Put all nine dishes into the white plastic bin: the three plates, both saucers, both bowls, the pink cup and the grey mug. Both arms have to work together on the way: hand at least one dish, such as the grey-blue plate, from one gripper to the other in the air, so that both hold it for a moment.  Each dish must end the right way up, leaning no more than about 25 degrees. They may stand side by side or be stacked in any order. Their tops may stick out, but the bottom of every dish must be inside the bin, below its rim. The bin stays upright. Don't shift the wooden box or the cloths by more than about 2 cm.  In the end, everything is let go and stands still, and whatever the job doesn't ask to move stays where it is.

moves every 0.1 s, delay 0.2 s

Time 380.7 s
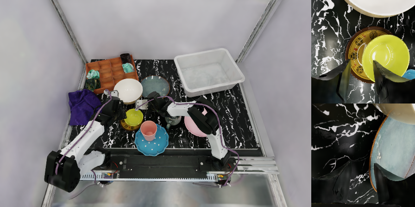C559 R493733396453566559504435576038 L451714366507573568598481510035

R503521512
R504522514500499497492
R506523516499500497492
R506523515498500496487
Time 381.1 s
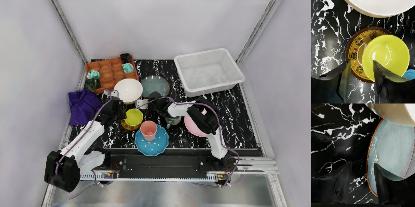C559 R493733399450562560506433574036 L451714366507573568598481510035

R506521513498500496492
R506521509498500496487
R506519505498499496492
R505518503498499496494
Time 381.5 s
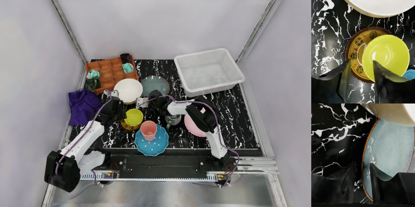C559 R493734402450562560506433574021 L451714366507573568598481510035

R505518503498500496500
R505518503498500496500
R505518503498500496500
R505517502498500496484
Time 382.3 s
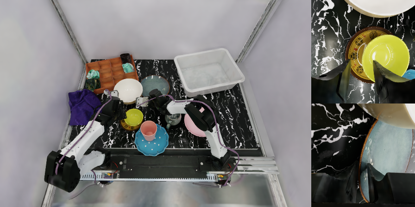C559 R493735404450561561504431572014 L451714366507573568598481510035

R506516494495502499490
R506516494495501499490
R506515494495502499490
R506515493494501499490
R506514493494501499490
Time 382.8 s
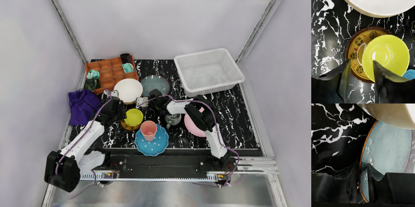C559 R492735405450561562503430571014 L451714366507573568598481510035

R506512493494502499490
R515499508494502499490
R523486524494501499490
R526471528494501499490
R525459527495502499490
R517448514497502499489
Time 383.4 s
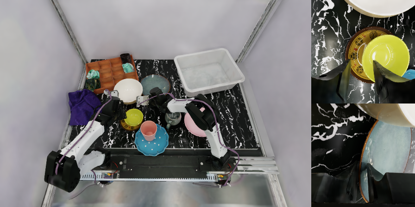C559 R495733408450562561502431573013 L451714366507573568598481510035

R507438500497500499490
R501428492498499500492
R499420491500499502493
R497426495503499504494
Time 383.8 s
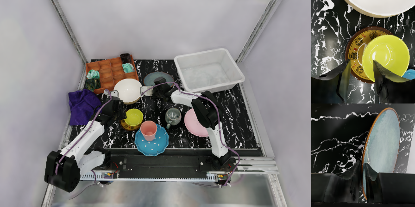C559 R501725415454567559502435576007 L451714366507573568598481510035

R493408498507500506494
R491413503510500508494
R489417506512500509494
R489424508515500511494
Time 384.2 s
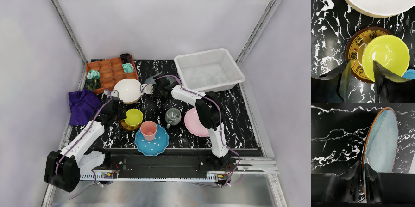C559 R503719411459576550498445583007 L451714366507573568598481510035

R488428509516500511494
R487429510517500511494
R487429510517500511494
R487407510517500511494
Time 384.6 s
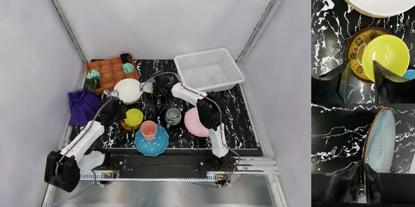C559 R503718410459577549498446584006 L451714366507573568598481510035

R488413510515500510494
R488423511515500509495
R489417507514499508495
R491413501511499506495
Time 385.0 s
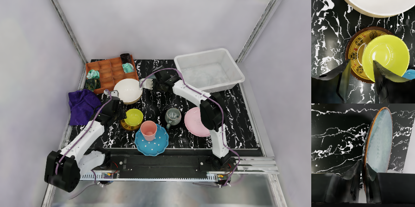C559 R501704412456573552502442582006 L451714366507573568598481510035

R491424501510500505495
R496417503510503505495
R504420502507507504495
R518427502504511502495
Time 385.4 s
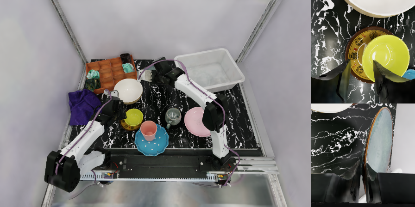C559 R500689412454570554503440580006 L451714366507573568598481510035

R526438509505514501495
R538467512502515499495
R545490514498516497495
R551501518497516496495
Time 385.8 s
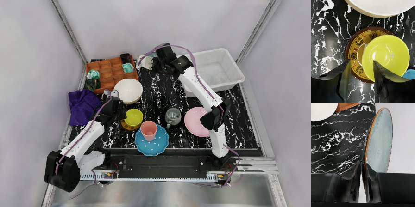C559 R502664410453564560512437577006 L451714366507573568598481510035

R554500522499517497495
R552492523503517500495
R547487523506516501495
R547487521507516502495
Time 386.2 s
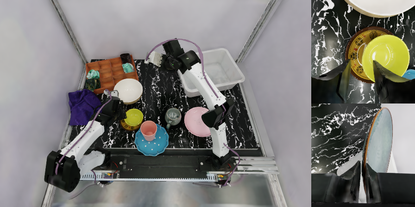C559 R518666413465572559522445580006 L451714366507573568598481510035

R549483519508516502495
R550477518510516503495
R550473521512516504495
R550474523512517503495
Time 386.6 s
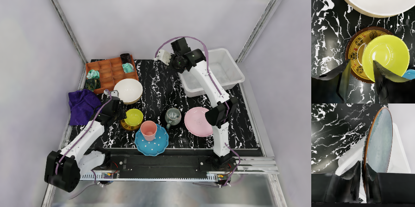C559 R530672415473577558531450581006 L451714366507573568598481510035

R548478524512516503495
R547484526511516502495
R547489526511516501495
R546490525511516501495
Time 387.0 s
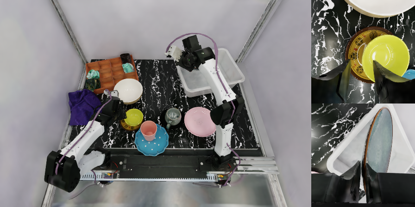C559 R544673418481577560544452576006 L451714366507573568598481510035

R545492527511516501495
R544493528511516500495
R542493530511516500495
R541500533511515499495
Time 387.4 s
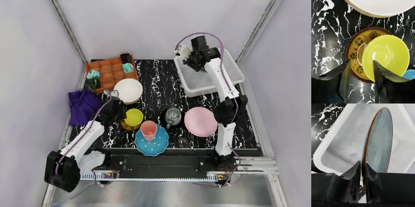C559 R557678422488579560554454570006 L451714366507573568598481510035

R540510535509515499495
R538518536507515498495
R535525537505514498495
R530526535505512497495
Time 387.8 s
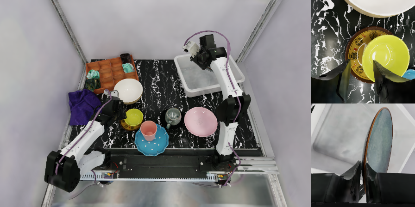C559 R567678427495577564564454561006 L451714366507573568598481510035

R525522532505511497495
R522513529507509497495
R519507527508508497495
R517501525508507496495
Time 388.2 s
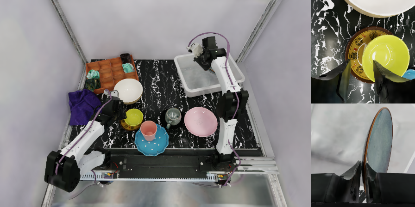C559 R574688432500580561570457557006 L451714366507573568598481510035

R517500524508506496495
R516500523508506496495
R516498522508506496495
R516496523509506496495
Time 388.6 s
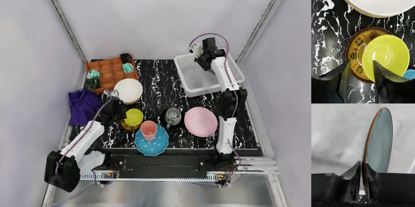C559 R576692434502580560572458555006 L451714366507573568598481510035

R516496523509506496495
R516496524509505495495
R515494522509505495495
R514492521509504495495
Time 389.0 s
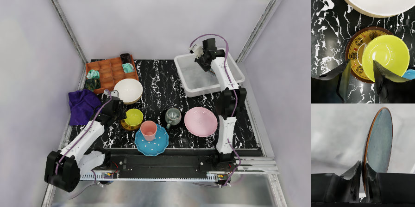C559 R578694435503581559574458553006 L451714366507573568598481510035

R513489519510504495495
R512488519510504495495
R512488519509504495495
R513489517509504495495
